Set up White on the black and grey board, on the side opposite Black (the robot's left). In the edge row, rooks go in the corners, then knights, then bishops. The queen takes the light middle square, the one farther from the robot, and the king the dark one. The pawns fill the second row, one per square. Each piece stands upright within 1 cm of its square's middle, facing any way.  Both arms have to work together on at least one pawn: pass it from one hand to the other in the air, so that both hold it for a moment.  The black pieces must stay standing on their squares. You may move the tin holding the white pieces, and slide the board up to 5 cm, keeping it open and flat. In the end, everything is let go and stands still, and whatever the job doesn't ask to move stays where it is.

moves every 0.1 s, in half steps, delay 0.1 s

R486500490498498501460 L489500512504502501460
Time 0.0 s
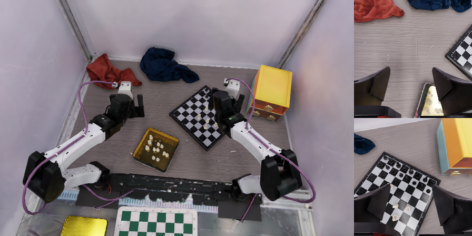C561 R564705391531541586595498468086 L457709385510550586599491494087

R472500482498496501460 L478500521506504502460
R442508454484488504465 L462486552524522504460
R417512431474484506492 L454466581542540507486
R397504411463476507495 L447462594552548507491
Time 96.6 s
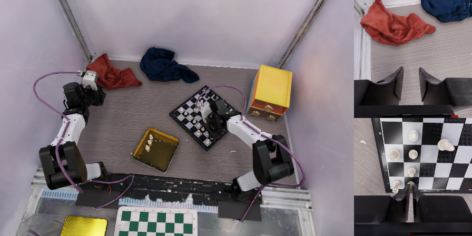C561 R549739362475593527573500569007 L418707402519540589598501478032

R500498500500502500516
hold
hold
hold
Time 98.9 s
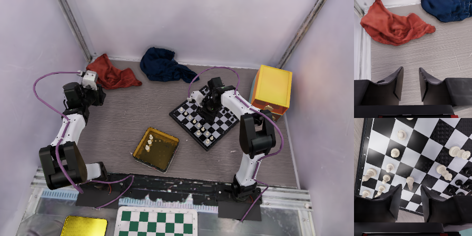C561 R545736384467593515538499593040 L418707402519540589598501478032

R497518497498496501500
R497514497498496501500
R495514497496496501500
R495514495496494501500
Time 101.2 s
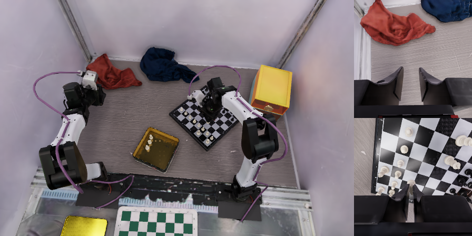C561 R543729377469593517553502585009 L418707402519540589598501478032

R467516403508570502492
R483546448506546502492
R492548490506530500492
R496528524512520501492
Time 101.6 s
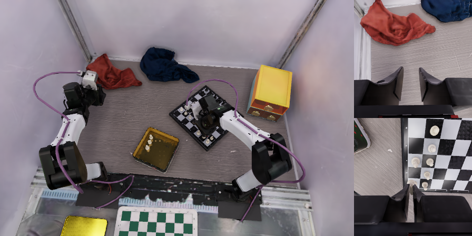C561 R538732359474594522572504569009 L418707402519540589598501478032

R496520532514514502492
R500520525511512499492
R503518519507510498492
R503512519507510498492
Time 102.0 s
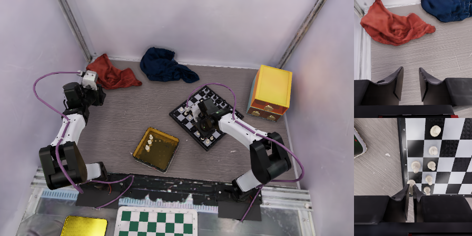C561 R537736360474593525574503567009 L418707402519540589598501478032

R503508519509508498492
R504508516507508498492
R505508514507508498492
R504504516505508497492
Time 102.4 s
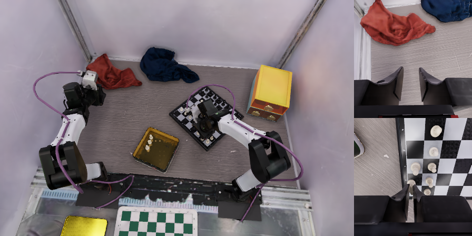C561 R537738360474593525575503567009 L418707402519540589598501478032

R504502516505508497492
R502500515505508497492
R502498515507508498492
R502496515507508498492
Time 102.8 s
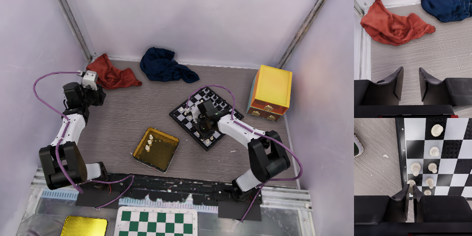C561 R537739360474593525575503566009 L418707402519540589598501478032

R502496515507508498492
R503498511504506499492
R502498507
R501498504
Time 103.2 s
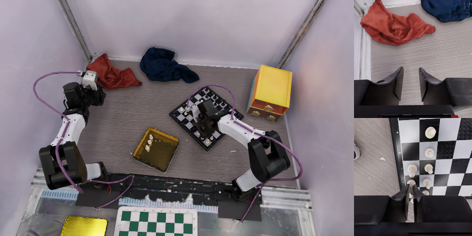C561 R538738361476593528577500564008 L418707402519540589598501478032

hold
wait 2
R498500499500498500521
R498500499500498500521
R500500500500498500518
